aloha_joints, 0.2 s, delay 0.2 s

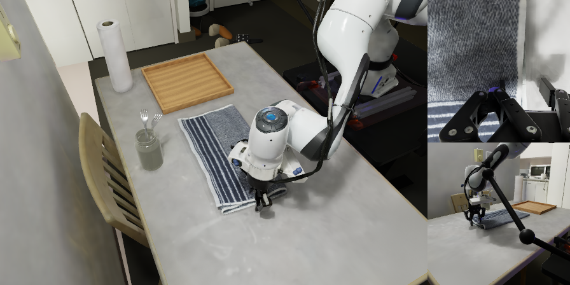R joints 25 51 -3 -86 3 137 31, 651 270 16, -1 0 -100, 20 98 0, 52. Camera 964 632 803, -28 -60 -75, -90 43 0
[0.438, 0.896, -0.057, -1.494, 0.052, 2.383, 0.542, 0.59]

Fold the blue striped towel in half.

[0.438, 0.896, -0.057, -1.490, 0.057, 2.378, 0.542, 0.55]
